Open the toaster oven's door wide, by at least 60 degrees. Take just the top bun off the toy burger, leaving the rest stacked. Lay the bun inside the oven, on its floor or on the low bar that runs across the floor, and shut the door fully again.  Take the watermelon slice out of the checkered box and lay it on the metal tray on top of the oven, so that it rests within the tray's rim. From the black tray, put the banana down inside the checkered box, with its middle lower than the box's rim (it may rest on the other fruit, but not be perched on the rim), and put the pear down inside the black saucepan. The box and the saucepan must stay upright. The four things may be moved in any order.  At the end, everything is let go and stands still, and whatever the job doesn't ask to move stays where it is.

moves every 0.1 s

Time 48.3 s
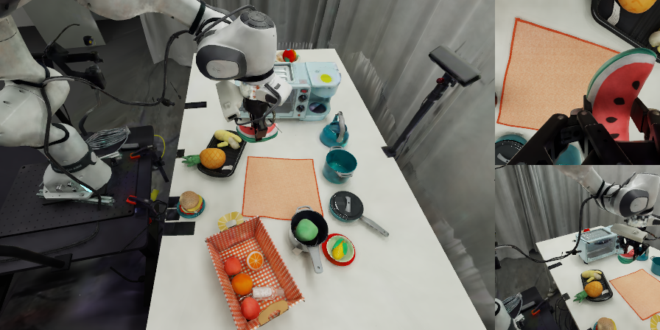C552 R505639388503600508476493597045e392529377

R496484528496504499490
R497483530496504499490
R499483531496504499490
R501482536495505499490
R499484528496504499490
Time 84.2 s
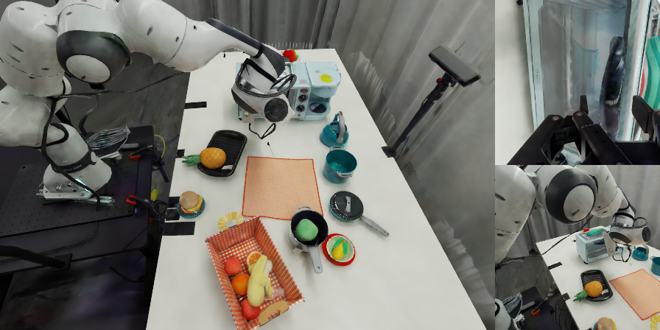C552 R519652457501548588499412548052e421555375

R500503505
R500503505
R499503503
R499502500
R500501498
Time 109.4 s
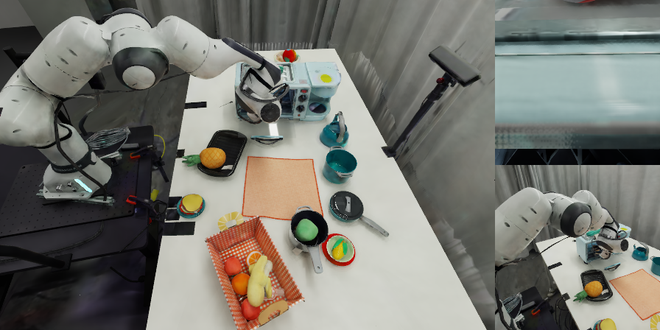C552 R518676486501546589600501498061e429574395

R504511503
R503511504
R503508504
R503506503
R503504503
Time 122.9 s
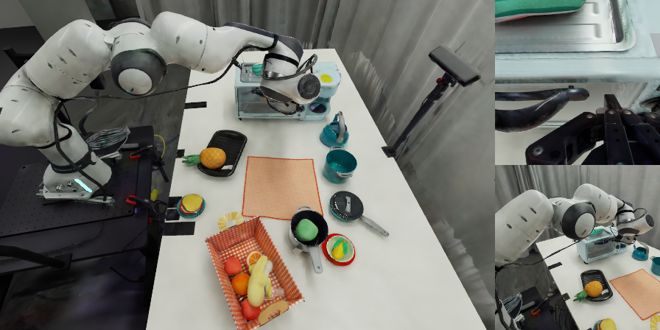C552 R542659463501565576600501498000e431577392

R503499505
R502499505
R501499505
R500499505
R500499505
R500499505
R500499505
R500499505
R499499505
R499499505
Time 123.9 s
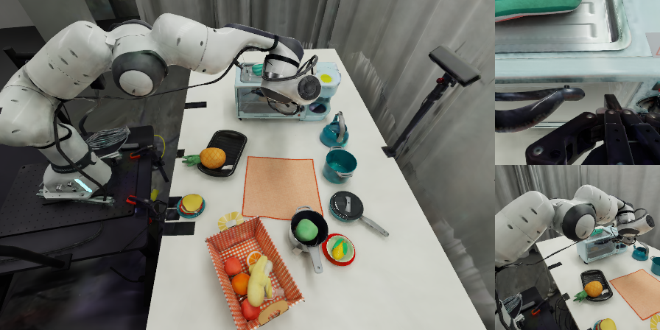C552 R543660463502565576600500497000e431577391

R496486488501499500515
R492473471501499500515
R486463455501499500540
R477458441499498500539
R466457431499497501540
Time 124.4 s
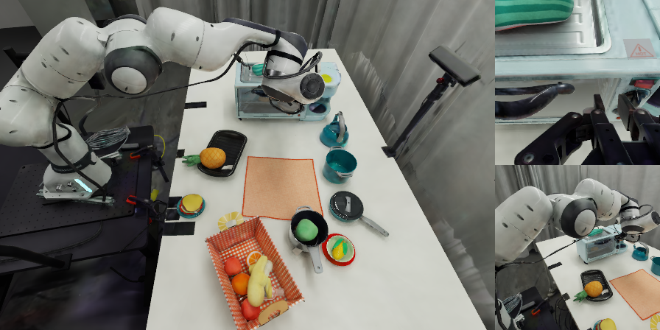C552 R545651455505563577600499495028e430572388

R465469445499497502540
R460471444498496502540
R463483460498496502540
R467491470498496502537
R472497478498496502527
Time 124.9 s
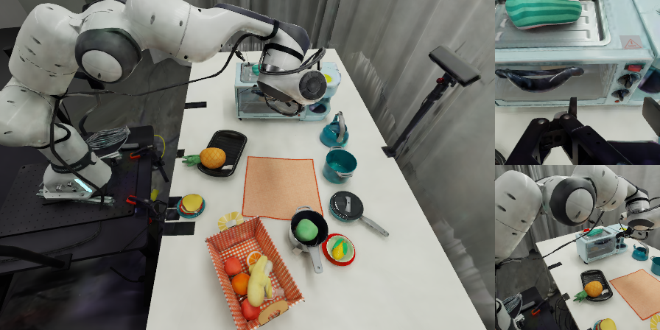C552 R541642443505563578600499495077e425561382

R475500483498497502517
R477501484498497502507
R479500484498497501500
R481499484498497501500
R484501487499498502500
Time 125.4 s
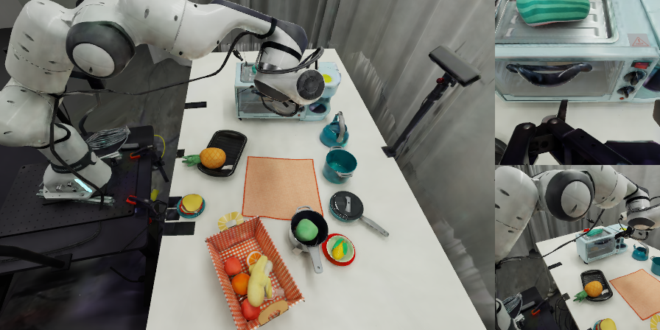C552 R538641441503564577600498497089e423558381

R488504491
R492507497
R497507501
R500505503
R503502503
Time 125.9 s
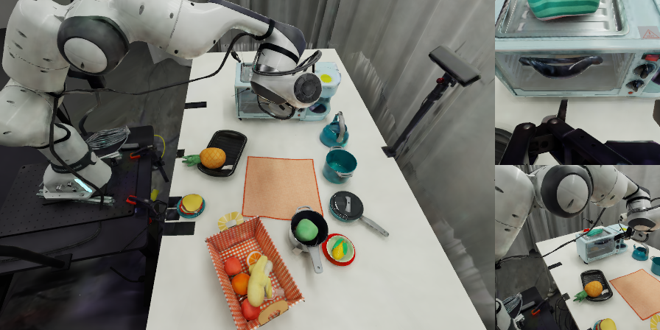C552 R534642438501564577600501498089e422556380

R504501503
R504501502
R505501502
R505501501
R505500500
R505501500
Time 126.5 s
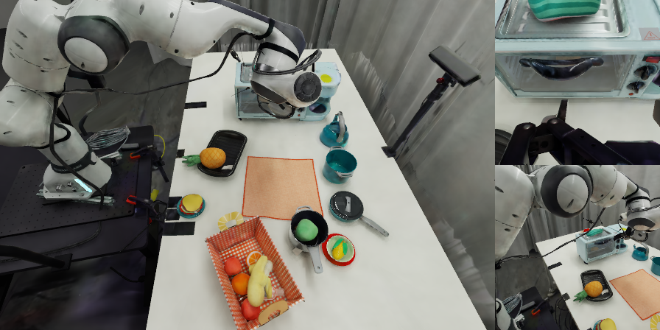C552 R534642439501564577600500498089e422556381

R505501500
R504502500
R503502500
R502502500
hold
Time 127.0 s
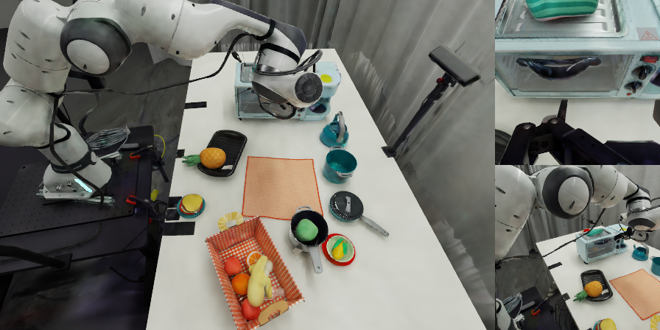C552 R535642439501564577600500498089e423557381

hold
hold
hold
hold
hold
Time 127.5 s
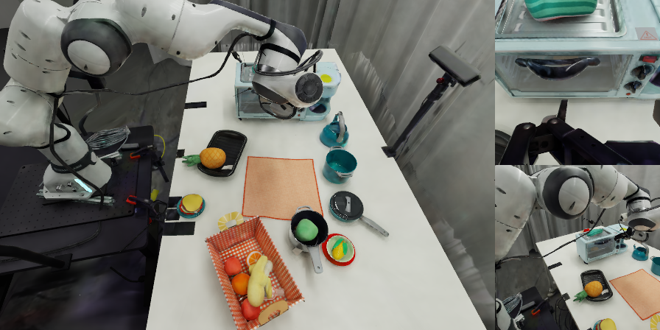C552 R536642439502564577600500498089e423557381

hold
hold
hold
hold
hold
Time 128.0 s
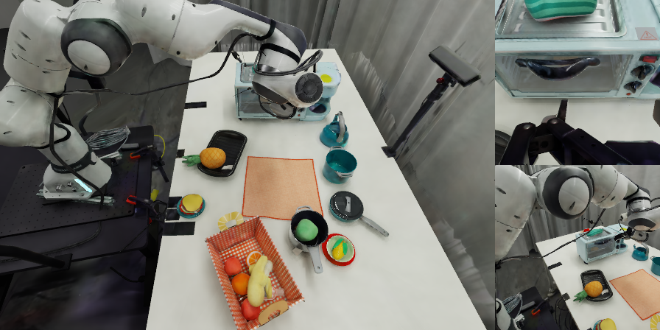C552 R535642439501564577600500498089e423557381

hold
hold
hold
hold
hold
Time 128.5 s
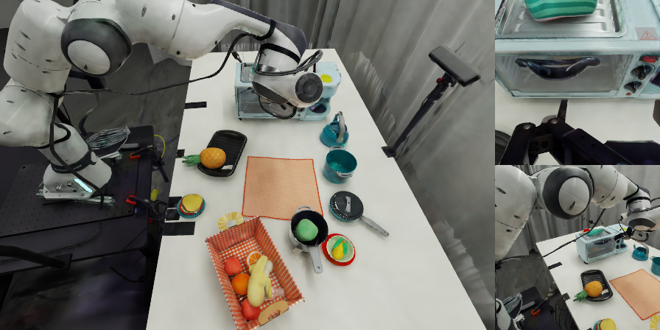C552 R535642439501564577600500498089e423557381

done
